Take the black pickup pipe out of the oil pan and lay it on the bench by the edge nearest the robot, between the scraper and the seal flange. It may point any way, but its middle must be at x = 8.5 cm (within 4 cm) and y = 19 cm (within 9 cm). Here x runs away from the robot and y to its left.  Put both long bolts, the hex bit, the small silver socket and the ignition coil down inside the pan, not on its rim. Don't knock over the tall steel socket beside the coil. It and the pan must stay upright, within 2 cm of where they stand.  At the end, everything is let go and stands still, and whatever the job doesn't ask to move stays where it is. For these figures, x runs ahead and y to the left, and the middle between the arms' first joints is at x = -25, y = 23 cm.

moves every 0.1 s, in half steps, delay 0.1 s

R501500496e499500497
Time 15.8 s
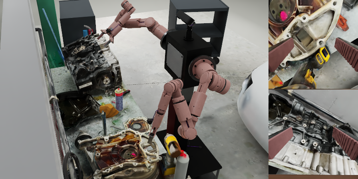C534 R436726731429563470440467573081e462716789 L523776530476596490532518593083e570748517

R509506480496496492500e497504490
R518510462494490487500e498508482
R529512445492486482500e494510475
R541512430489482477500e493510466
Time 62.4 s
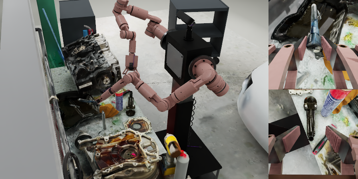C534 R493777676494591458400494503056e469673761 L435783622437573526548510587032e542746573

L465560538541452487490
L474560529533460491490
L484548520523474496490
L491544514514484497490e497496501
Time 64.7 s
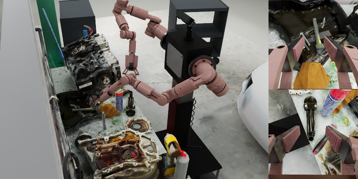C534 R493777676494591458400494503056e469673761 L430786630434571525508474596043e542745583

L533420486
L522442491
L512472496
L502492501
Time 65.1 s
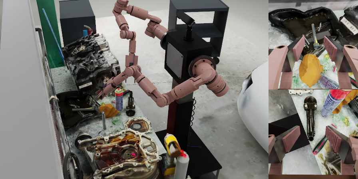C534 R493777676494591458400494503056e469673761 L436771628433570525509474596043e541744579

hold
hold
hold
hold
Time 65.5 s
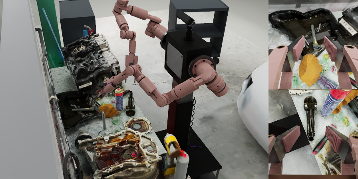C534 R493777676494591458400494503056e469673761 L436770628433570525509474596043e541744579

hold
hold
hold
hold
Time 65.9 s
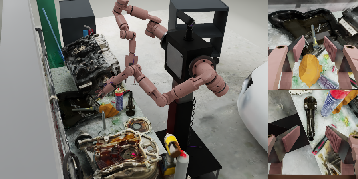C534 R493777676494591458400494503056e469673761 L436770628433570525509474596043e541744579

hold
hold
hold
hold
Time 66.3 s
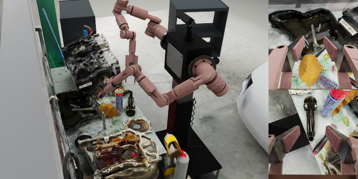C534 R493777676494591458400494503056e469673761 L436770628433570525509474596043e541744579

done
